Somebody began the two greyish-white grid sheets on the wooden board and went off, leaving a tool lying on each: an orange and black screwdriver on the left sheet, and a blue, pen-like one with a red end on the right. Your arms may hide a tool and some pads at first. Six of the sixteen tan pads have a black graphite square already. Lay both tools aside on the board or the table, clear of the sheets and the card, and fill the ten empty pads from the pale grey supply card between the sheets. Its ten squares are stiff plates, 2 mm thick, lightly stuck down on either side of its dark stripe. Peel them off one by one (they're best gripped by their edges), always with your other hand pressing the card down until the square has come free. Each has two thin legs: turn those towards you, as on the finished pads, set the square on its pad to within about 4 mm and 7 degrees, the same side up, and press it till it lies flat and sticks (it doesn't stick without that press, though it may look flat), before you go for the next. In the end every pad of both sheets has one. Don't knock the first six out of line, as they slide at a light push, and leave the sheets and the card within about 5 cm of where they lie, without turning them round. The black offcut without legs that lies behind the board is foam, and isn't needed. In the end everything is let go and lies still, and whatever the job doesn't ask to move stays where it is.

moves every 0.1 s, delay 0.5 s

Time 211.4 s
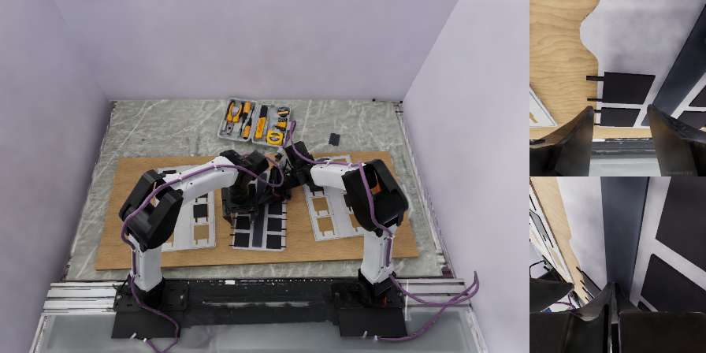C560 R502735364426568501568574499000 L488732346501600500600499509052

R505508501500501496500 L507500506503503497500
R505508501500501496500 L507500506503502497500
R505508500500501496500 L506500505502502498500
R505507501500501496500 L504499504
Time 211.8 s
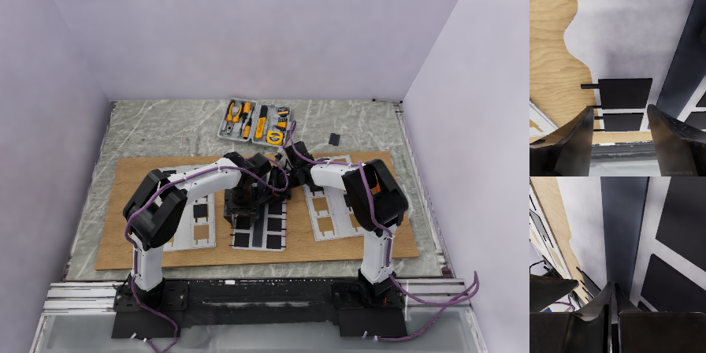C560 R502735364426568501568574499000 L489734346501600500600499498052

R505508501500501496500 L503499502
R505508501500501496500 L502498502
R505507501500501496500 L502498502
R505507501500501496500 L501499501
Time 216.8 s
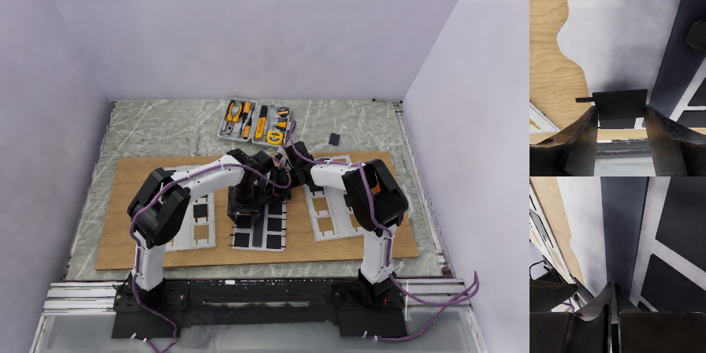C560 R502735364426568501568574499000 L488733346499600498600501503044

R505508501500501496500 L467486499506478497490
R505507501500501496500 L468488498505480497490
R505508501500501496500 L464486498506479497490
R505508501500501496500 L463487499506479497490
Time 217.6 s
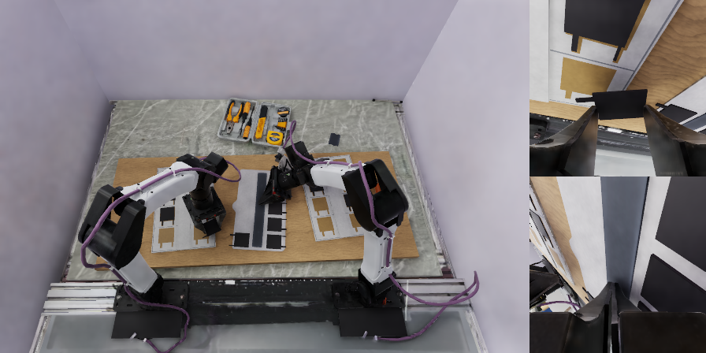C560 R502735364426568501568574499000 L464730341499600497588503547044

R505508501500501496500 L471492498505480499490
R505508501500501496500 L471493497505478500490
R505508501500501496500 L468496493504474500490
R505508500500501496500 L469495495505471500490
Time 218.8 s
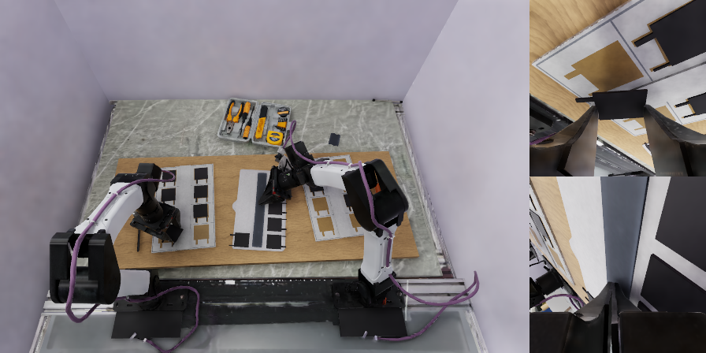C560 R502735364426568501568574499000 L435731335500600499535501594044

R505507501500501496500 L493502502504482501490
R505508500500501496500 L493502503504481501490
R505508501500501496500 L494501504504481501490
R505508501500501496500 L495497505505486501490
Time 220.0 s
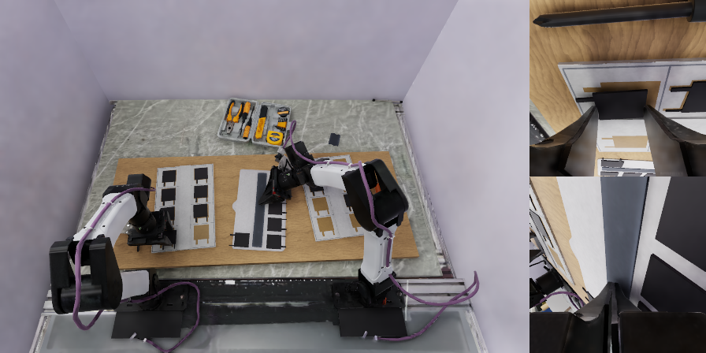C560 R502735364426568501568574499000 L432735333500600496492504600044

R505508501500501496500
R505508501500501496500
R505508501500501496500
R505508501500501496500
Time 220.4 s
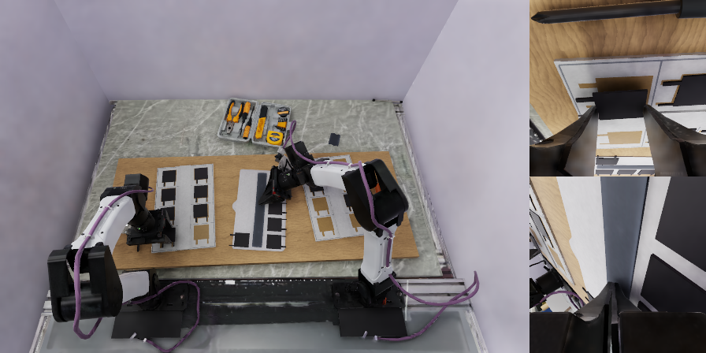C560 R502735364426568501568574499000 L431734334500600500490499600044

R505508500500501496500
R505508500500501496500
R505508501500501496500
R505508500500501496500
R505508500500501496500 L498502500500500500490
R505508501500501496500 L496503501501500500490
R505508501500501496500 L494505503502500501490
R505508501500501496500 L496505503
R505508501500501496500 L498504504503502501490
R505508501500501496500 L499503505503502500490
R505508501500501496500 L500502504503502500490
R505507501500501496500 L500501505503502500490
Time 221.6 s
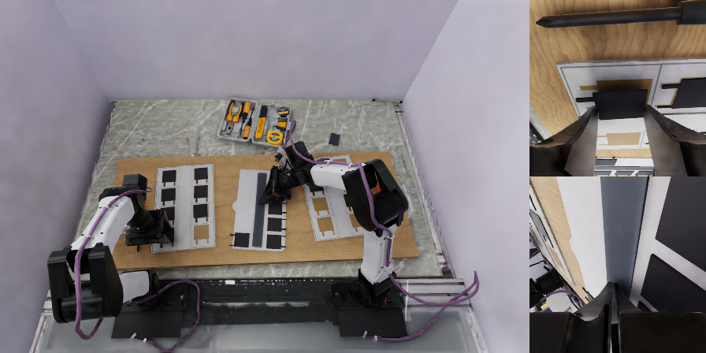C560 R502735364426568501568574499000 L430734333499600500488500599044

R505508500500501496500 L500500504502503500490
R505508500500501496500 L500500505502503500490
R505508501500501496500 L500500504502503500490
R505508501500501496500 L500500503
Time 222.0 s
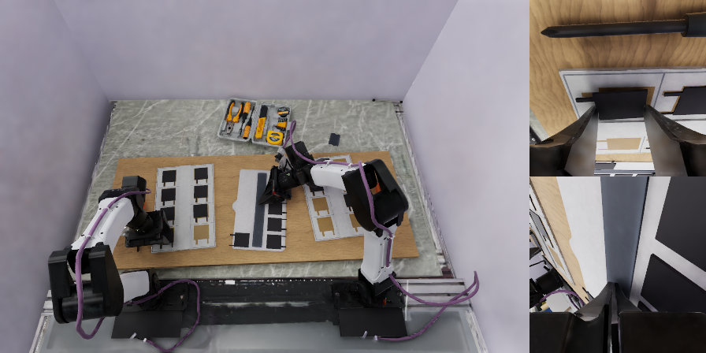C560 R502735364426568501568574499000 L429735333499600500487500599044

R505507500500501496500
R505508501500501496500
R505508501500501496500
R505508501500501496500
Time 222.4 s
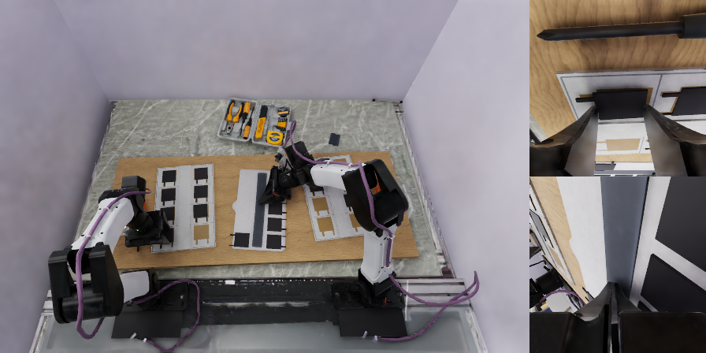C560 R502735364426568501568574499000 L429735334499600502488498599044

R505507501500501496500
R505507501500501496500
R505508501500501496500 L501500500500499500518
R505508501500501496500 L501500500500499500518
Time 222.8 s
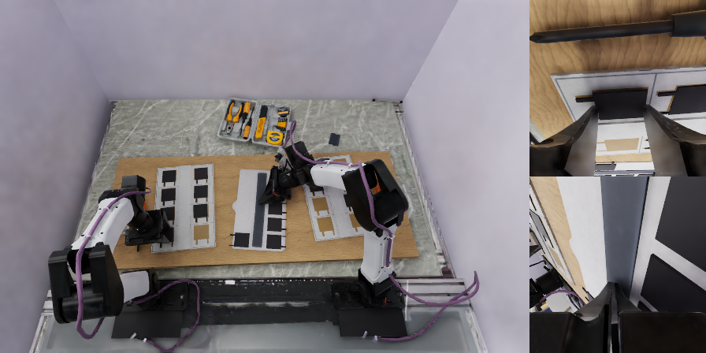C560 R502735364426568501568574499000 L429735335498600503490497599044

R505508501500501496500 L501500500500499500516
R505508501500501496500
R505507501500501496500
R505507501500501496500
R505507501500501496500
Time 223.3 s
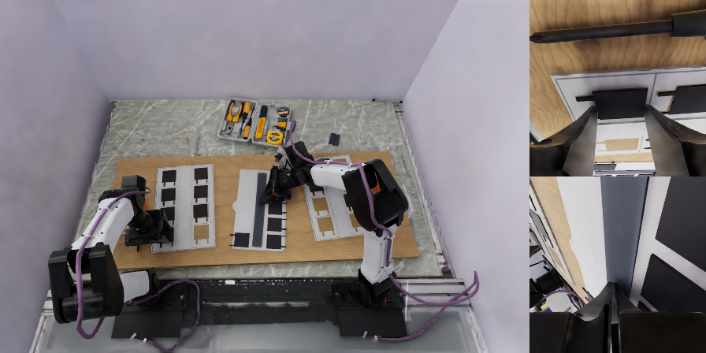C560 R502735364426568501568574499000 L429735335498600503490497599059

R505508501500501496500 L499493503505499500500
R505508500500501496500 L498486507510499501500
R505507500500501496500 L499485507510500501500
R505507501500501496500 L499488507508500501500
R505508501500501496500 L500496502
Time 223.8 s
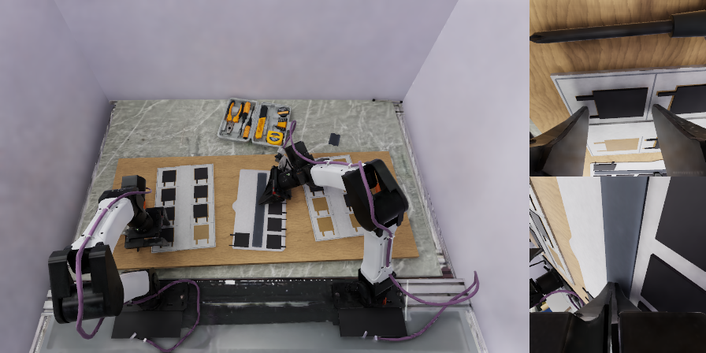C560 R502735364426568501568574499000 L429735334499600503489497599061

R505508500500501496500 L500501500499500499500
R505508501500501496500 L500501499499500499460
R505507501500501496500 L500501499499500499460
R505508500500501496500 L500500499499500500469
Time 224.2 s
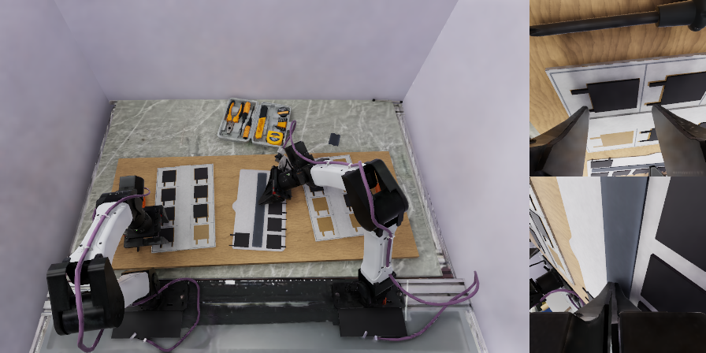C560 R502735364426568501568574499000 L429732336497599510489490599061

R505508500500501496500 L500500500499500500495
R505508501500501496500
R505507501500501496500
R505508501500501496500
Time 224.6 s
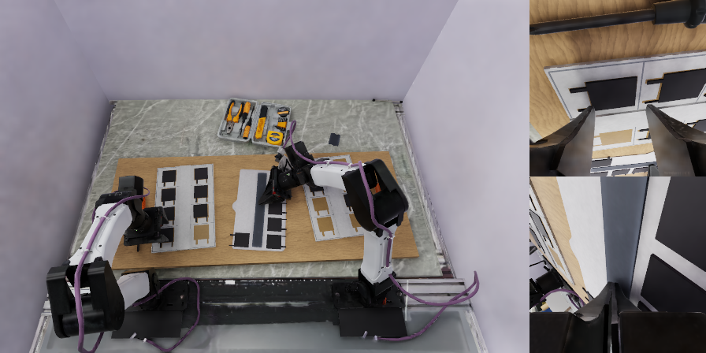C560 R502735364426568501568574499000 L429732336497599511489489599022

R505507501500501496500
R505508500500501496500 L500503499498500499500
R505508500500501496500 L501506497495500499500
R505507501500501496500 L501509496494500499500
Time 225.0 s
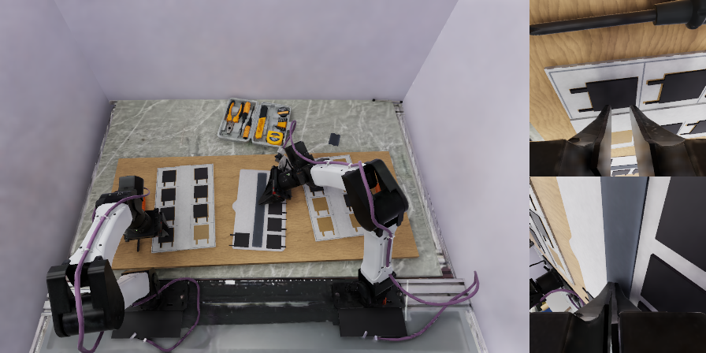C560 R502735364426568501568574499000 L429732336497599510489490599018

R505508501500501496500 L501508496494500499500
R505507501500501496500 L501507496495500499500
R505508500500501496500 L501507496495500499500
R505508500500501496500 L501507495494500499500
R505508501500501496500 L501508495494500499500
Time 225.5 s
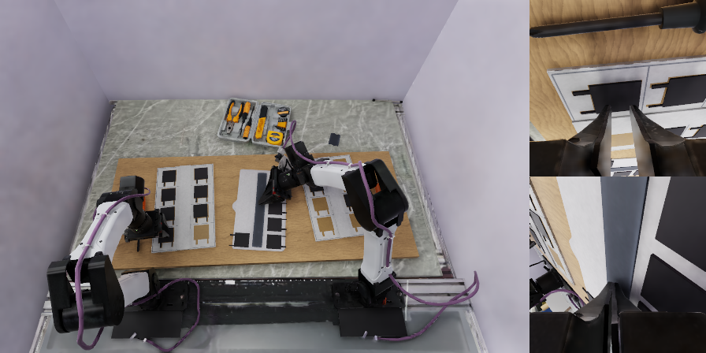C560 R502735364426568501568574499000 L429734335498600507489493599018

R505508501500501496500 L501508495495500499500
R505508501500501496500 L501508494496500499500
R505508500500501496500 L501508494496500499500
R505508500500501496500 L501508494496500499500
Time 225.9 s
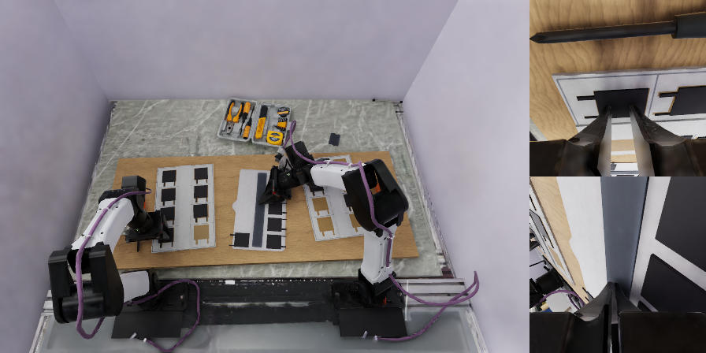C560 R502735364426568501568574499000 L429735334499600502489498599018

R505508501500501496500 L501508494497500499500
R505508501500501496500 L501508493497500499500
R505508500500501496500 L501508493497500499500
R505508500500501496500 L501508493497500499500
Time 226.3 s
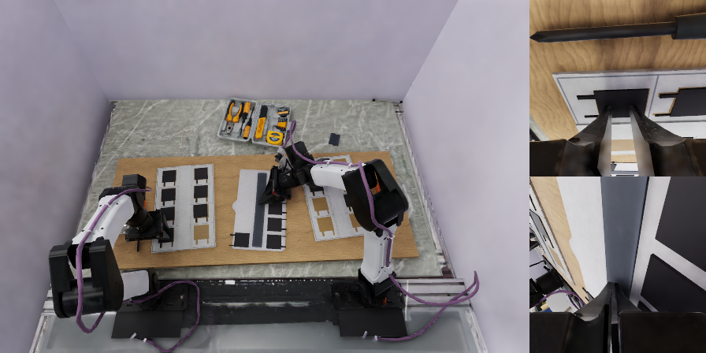C560 R502735364426568501568574499000 L429735334499600500489500599018

R505507501500501496500 L501508493497500499500
R505508501500501496500 L501508493497500500500
R505508500500501496500 L501508493497500500500
R505508501500501496500 L501508493497500499500
R505508501500501496500 L501508493497500500500
R505508501500501496500 L500496501504500501500
R505508500500501496500 L499485509511500502500
R505508501500501496500 L499482508510500501500
R505508500500501496500 L499481506507500501500
R505507500500501496500 L500485501
R505508500500501496500 L500487499498501500500
R505507501500501496500 L506488498498508500500
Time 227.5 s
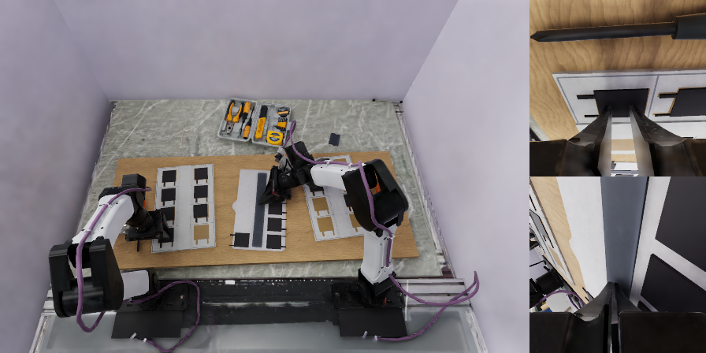C560 R502735364426568501568574499000 L429735335499600500489500599018

R505508501500501496500 L512488498498516500500
R505508500500501496500 L523489498498523500534
R505508500500501496500 L531489498499527499534
R505507501500501496500 L538490499500528499524
